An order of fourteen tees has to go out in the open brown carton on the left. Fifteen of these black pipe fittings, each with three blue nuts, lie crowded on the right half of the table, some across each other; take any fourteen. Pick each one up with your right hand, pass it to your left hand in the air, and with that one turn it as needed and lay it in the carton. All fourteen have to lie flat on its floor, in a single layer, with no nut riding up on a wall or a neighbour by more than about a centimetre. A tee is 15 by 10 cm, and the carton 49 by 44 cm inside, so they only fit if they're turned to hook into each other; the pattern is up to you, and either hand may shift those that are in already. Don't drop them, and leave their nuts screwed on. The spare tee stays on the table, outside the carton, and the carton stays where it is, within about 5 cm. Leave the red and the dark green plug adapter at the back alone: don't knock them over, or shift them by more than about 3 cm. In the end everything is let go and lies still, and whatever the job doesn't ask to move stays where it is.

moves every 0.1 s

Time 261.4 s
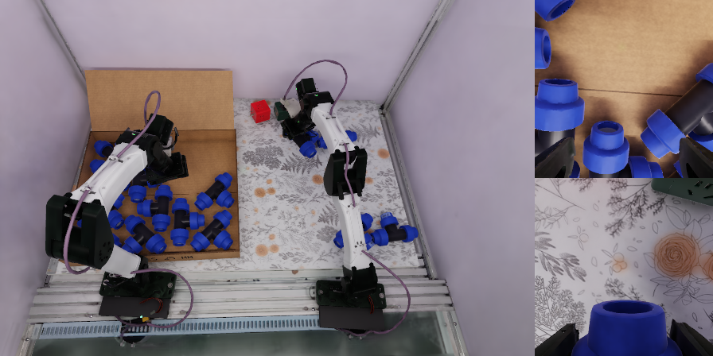C560 R536734432476593527584506554056 L447718372517596524595478521063

R465433498507509525490 L532483507510492485500
R463435498507508525490 L532481508510492484500
R461438495505508527490 L535480508510492482500
R457438489503508530490 L540478505510493479500
R455433488502508532490 L544473504511494477500
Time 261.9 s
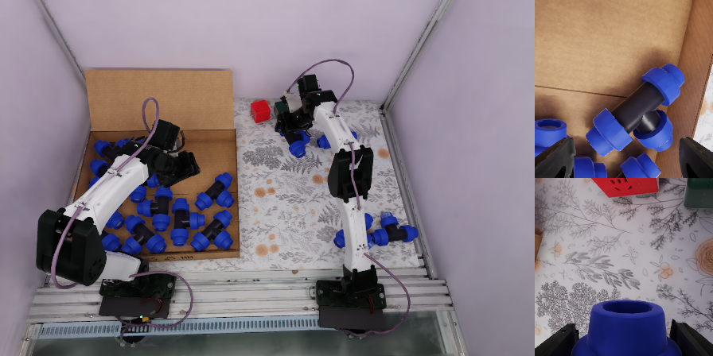C560 R528725428459587527587528540056 L457713372530589535587459527063

R462435493505506526490 L533477505509495482500
R462432493505505527490 L534477504508496481500
R463433489504505529490 L535477502508496480500
R461435481500504531490 L540474498508497476500
R459432477499504533490 L543470495508498474500
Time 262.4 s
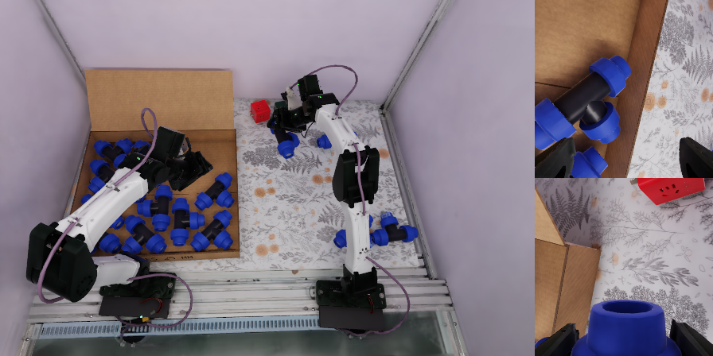C560 R520717424443577527582551527056 L468707370545578543575440529063

R464435484503501527490 L533473500507498479500
R465434481502500528490 L533472499506499479500
R466435478501499529490 L534472496505500478500
R467437468497499531490 L538470490504501475500
R466436462495498533490 L540466486504502473500
